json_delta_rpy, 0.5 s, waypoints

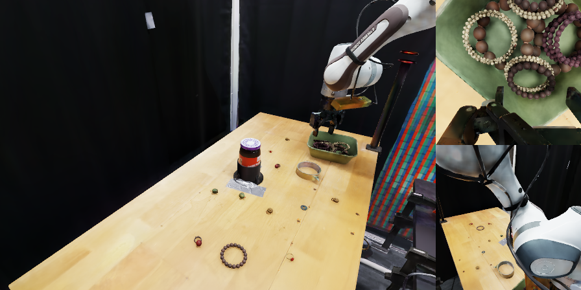R 540 -264 59, 1 -1 -100, 58 82 0, 73. Camera 357 658 484, 55 -67 -50, -78 -63 -1

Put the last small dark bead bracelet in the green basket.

{"arm": {"position": {"x": -11.9, "y": 72.5, "z": 38.5}, "rotation": {"roll": 0.6, "pitch": 0.9, "yaw": 0.1}, "grip": 0.89}}
